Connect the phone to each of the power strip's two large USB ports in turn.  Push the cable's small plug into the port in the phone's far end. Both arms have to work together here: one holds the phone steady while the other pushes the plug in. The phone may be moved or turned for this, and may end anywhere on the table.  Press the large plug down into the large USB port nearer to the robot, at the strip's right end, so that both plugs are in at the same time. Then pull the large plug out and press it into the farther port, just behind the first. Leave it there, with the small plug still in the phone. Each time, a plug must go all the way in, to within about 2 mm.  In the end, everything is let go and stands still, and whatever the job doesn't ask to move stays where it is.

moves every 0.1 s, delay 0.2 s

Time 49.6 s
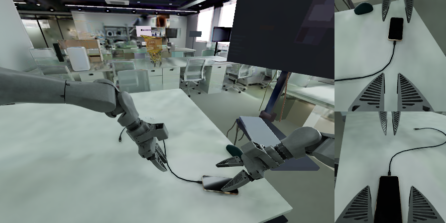C530 R560635344430571509512499599104e629566251 L497627352550587502502502400034e402510301 E500530

R511475497499502501500e504491492 L507507510501482491500
R513476498500506501491e501498485 L521507508501482493500
R513479498499510502491 L528508509502482495500
R511490494497512504485 L533511506501482497500
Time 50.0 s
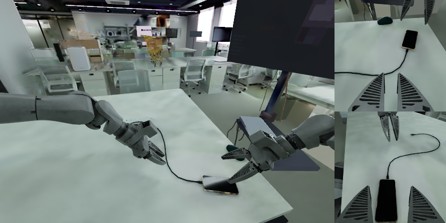C530 R565620346430570514516495599100e631562249 L500625359560577520527504404034e394517294 E500530

R511492497498513504490 L536511505501483497500
R511492500499513504486 L537512505501484497500
R511492502500513504491 L539511505501483497500
R512490504500514504486 L541510505501483497500e528534526
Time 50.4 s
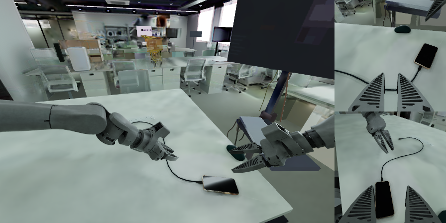C530 R569614347430567525531497595082e630564241 L512626365557573537550505413034e397522299 E500530

R512489504500514504490 L543509504501484496500e532539525
R512488504500513504485 L541516500500483496500
R511487504501513504490e497503481 L541514503501483496500
R511487505501513504486e497502482 L543510505501483496500
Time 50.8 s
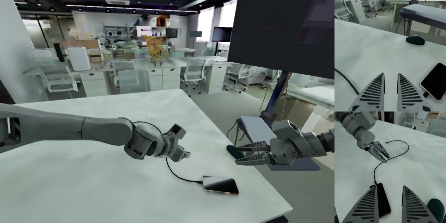C530 R575608350434563540550498586059e628569233 L529628372547568557574505433034e413534311 E500530

R511490503500513504491 L543510505501483496500
R512487505500513504486 L545509505502484495500
R512486505501513504491 L546496515505483495500e636425510
R507492503501508502500 L532482522507488496500e599442500
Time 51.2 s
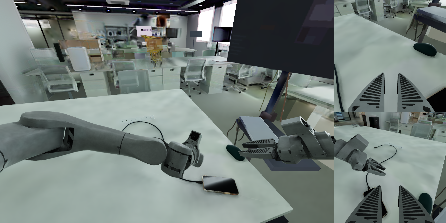C530 R580602352439559552564498577042e626571227 L542634373536566566587501451034e433540318 E500530

R501499499 L520478519508495498500e555467494
R500500499 L513485507504501499500
L503499501
L500502500
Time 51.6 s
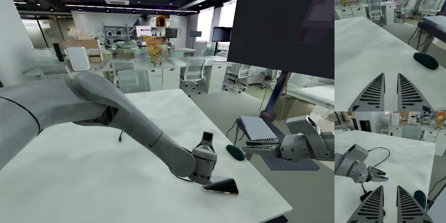C530 R582600353443558558571499571035e624574225 L551631378529561573593499463034e463524321 E500530

L499502500
L499502499
L500502499
L499502499
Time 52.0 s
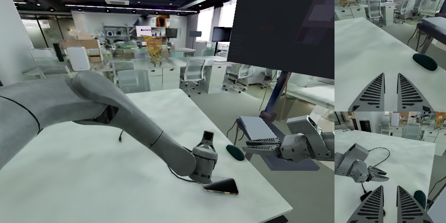C530 R582599353443557558571499571035e624574225 L552631378530561573593499463034e463523320 E500530

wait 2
B503500505
B505500511
B506501516
B508501519
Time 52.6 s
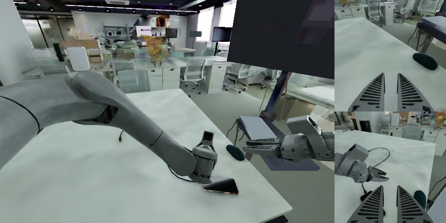C530 R582599353442557558571499571035e624574225 L551631378530561573593499463034e463523320 E500530

B508501519
B508501520
B508501519
B508501519
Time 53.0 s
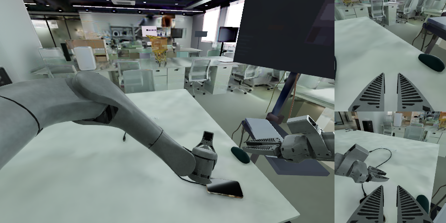C530 R581599354442557558571499571035e624574225 L551631378529561573593499463034e463523320 E500530

B509501519
B509501519
B509501520
B509501520
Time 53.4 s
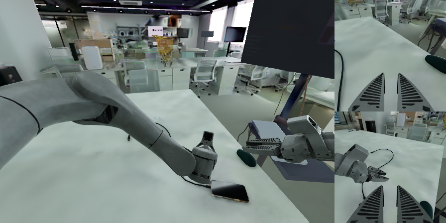C530 R580601355442557558570499571035e624575227 L550633380529561573593499463034e462524322 E500530

B508501520
B508501519
B508501519
B508502519
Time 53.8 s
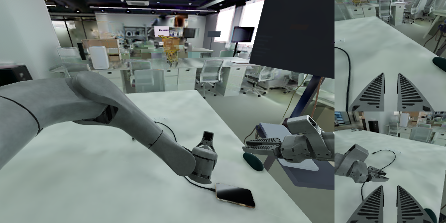C530 R581601360442557558570499571035e625575232 L550633384529561573593499464034e462525326 E500530

B508502519
B509502520
B508502520
B508502520
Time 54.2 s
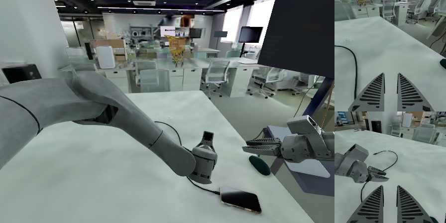C530 R580599355442557558570499571035e624574227 L550631379529561573593499463034e462523321 E500530

B508502520
B508502519
B508503519
B508503519
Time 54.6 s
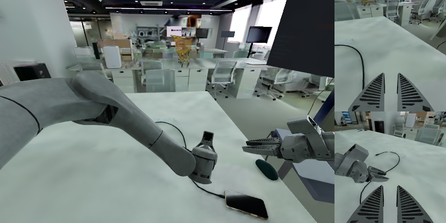C530 R580599356442557558570499572035e624574228 L549631380529561573593499464034e461523321 E500530

B508503519
B508503520
B508503520
B508503520
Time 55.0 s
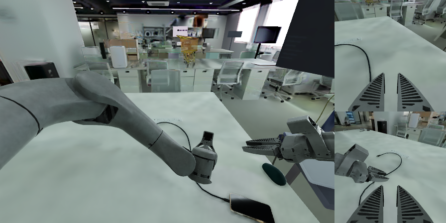C530 R577600352442557558570499571035e620574224 L546632377529561573593499463034e458524319 E500530

B508503520
B508503519
B508504519
B508504519
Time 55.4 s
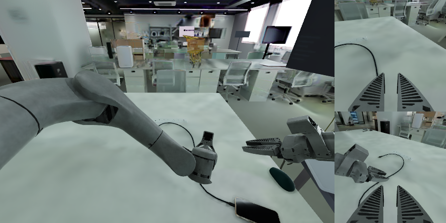C530 R580601354442557558570499571035e624575226 L550633379529561573593499464034e462524321 E500530

B509504519
B509503520
B508503519
B508503519
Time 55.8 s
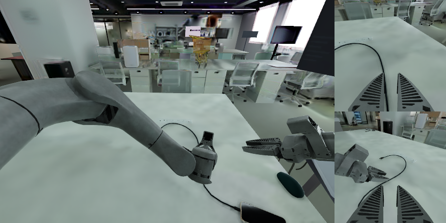C530 R585598357442557558570499571035e629572229 L554630381529561573593499463034e466522323 E500530

B508503519
B508503520
B508503520
B508504520
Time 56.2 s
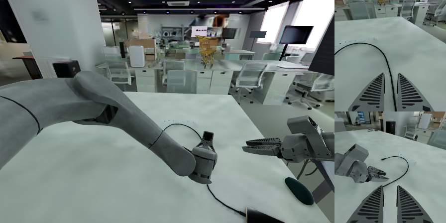C530 R577601356442557558570499571035e620576228 L546633381529561573593499463034e458525323 E500530

B508504519
B508504519
B508503519
B509503519
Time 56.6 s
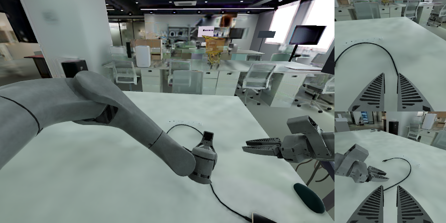C530 R583601355442557558570499571035e626575227 L552633380529561573593499463034e464525322 E500530

B509503520
B509503520
B508503520
B508503520
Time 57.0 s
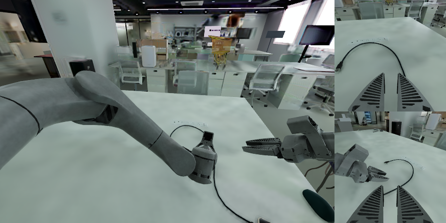C530 R581597355442557558570499571035e625572227 L550629379529561573593499464034e462521321 E500530

B508503519
B508503519
B508503519
B508503519
